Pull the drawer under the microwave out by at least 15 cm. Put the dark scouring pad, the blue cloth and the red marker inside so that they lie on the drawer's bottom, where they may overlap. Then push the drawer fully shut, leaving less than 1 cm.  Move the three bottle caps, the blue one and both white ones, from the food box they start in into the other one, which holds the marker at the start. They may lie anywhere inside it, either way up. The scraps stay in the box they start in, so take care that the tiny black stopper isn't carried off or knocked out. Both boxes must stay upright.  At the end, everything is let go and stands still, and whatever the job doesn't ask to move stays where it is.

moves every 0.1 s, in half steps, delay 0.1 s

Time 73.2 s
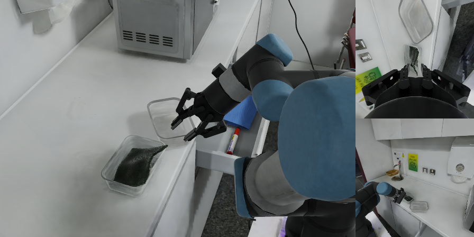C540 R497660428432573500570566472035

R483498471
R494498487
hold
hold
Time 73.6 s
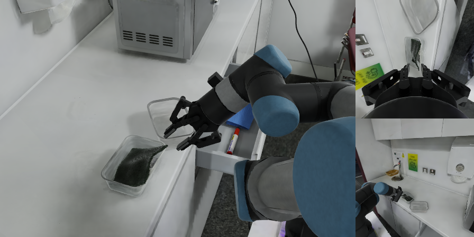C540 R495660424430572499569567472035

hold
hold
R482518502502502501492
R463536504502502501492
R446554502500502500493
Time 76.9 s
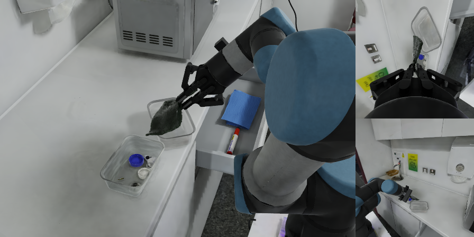C540 R505649451429571500568568474009

R612504616501498503491
R612504616501498503491
R612504616
R612504616501498503491
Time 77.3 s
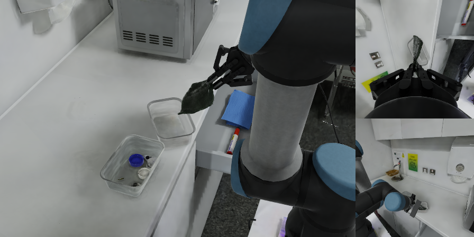C540 R525650472428570499568569475009

R612504616
R608522613501498503491
R607540610501498503491
R581588584
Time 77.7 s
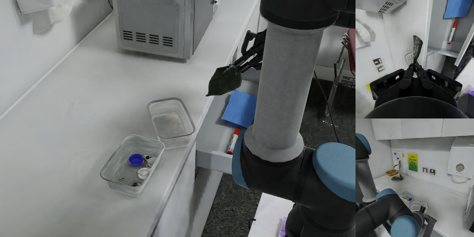C540 R545653493427569499567570477009

R557622561
R520650528
R506656513
R479648505
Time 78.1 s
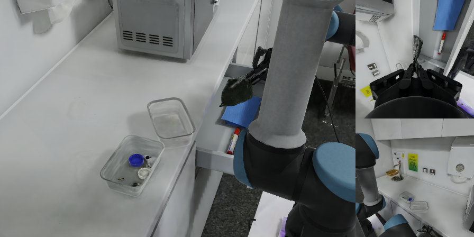C540 R552677501427569499567571477009

R467638509
R446618515
R439608517
R433598516
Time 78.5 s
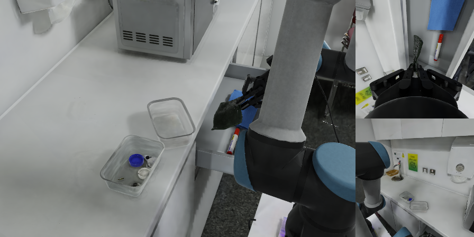C540 R544700505427569499567571477009

R435596517
R446578515
R457562512
R471544509
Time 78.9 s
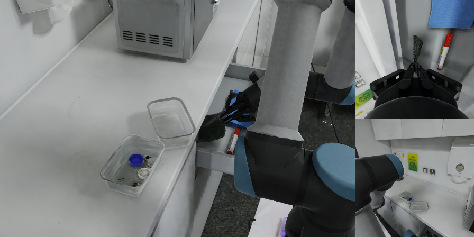C540 R534715507427569499567571477009

R476538506
R486520504
R493510502
hold
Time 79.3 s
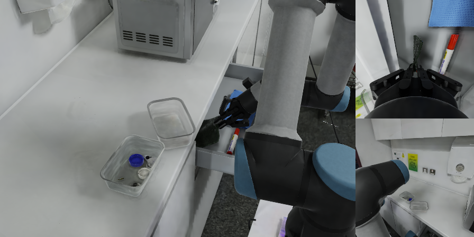C540 R531720508427569499567571477009

hold
hold
R501498498499500502531
R503496497500500500531
R519480494500500500531
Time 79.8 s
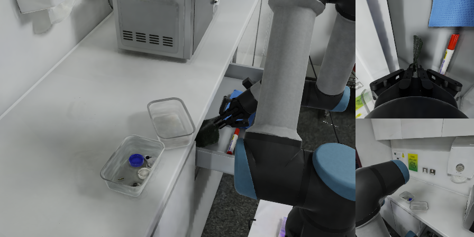C540 R531720508427568499567571477020

R532466488500500500520
R566438481507508498509
R587422476515516495500
R614406473524524492500
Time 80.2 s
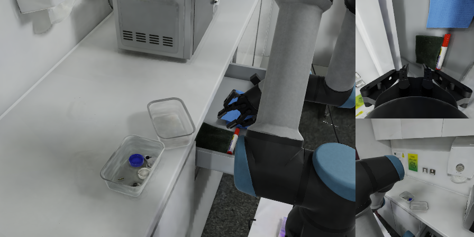C540 R541710505428569505566571476040

R621404469527528490500
R627430465520522497500
R624458461514512503500
R596488468506502506500
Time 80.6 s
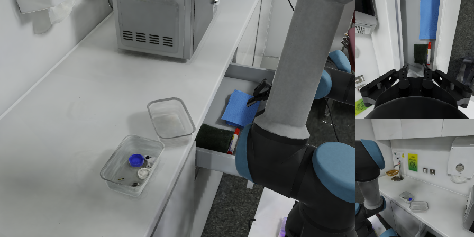C540 R564697500431569523565572477040

R571496474504502506500
R532502488
R515500495
hold
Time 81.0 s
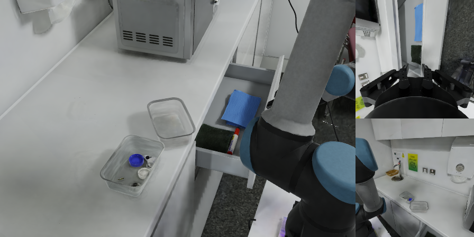C540 R573697497430567525563574478040

hold
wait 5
R513530494502500507460
R525560490505498515460
R522594491508500520461
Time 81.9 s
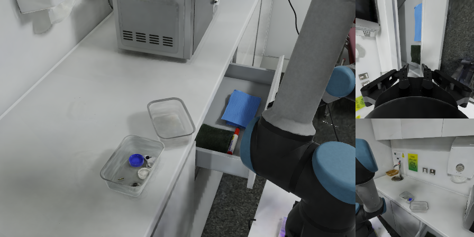C540 R575701496427564525560577479024

R510606497507500517476
R492584504504500514490
R483552507503500510500
R478518509502500507500
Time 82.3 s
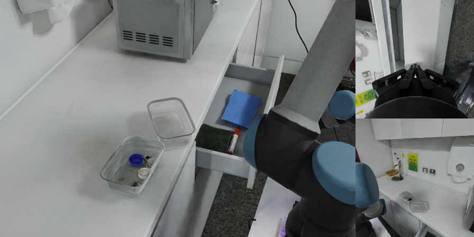C540 R575716496421556527552583482001

R478508507
R478502507501500503499
R476502508501500503499
R467504509502500505499
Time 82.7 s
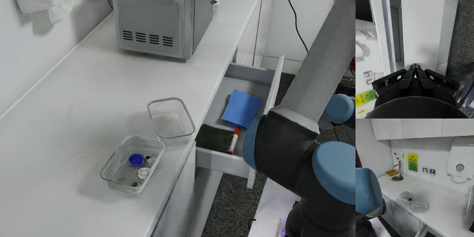C540 R571717497421554528551584482001

R460502511500498506499
R447502517502500507499
R438502520502500507499
R426504523503500510499
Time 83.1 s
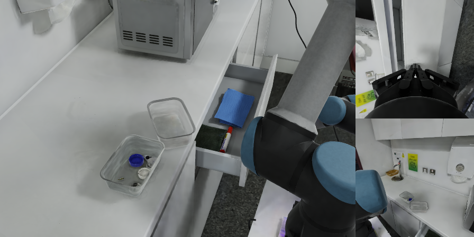C540 R563717500419550529548586484001

R422504523501498509499
R417504526501500509499
R419504526501500509499
R419504524503500510499
